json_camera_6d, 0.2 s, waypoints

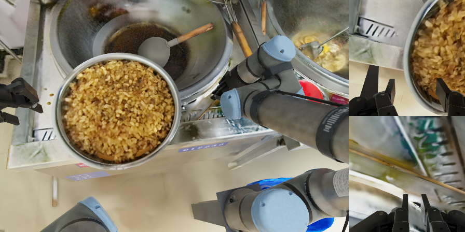R 157 -81 810, -40 32 86, -28 85 -45, 18. L -337 -4 477, 12 30 95, 89 -46 4, 54. Camera 755, 10 -40 -91
{"right": {"position": [0.157, -0.081, 0.810], "rotation": [0.873, 0.416, 0.255, -0.276, 0.852, -0.445], "gripper": 0.018}, "left": {"position": [-0.337, -0.004, 0.477], "rotation": [-0.447, -0.836, 0.320, 0.887, -0.460, 0.038], "gripper": 0.054}}

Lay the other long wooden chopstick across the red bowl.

{"right": {"position": [0.150, -0.072, 0.801], "rotation": [0.936, -0.119, 0.331, 0.231, 0.917, -0.325], "gripper": 0.018}, "left": {"position": [-0.337, -0.004, 0.476], "rotation": [-0.449, -0.835, 0.319, 0.886, -0.463, 0.036], "gripper": 0.055}}
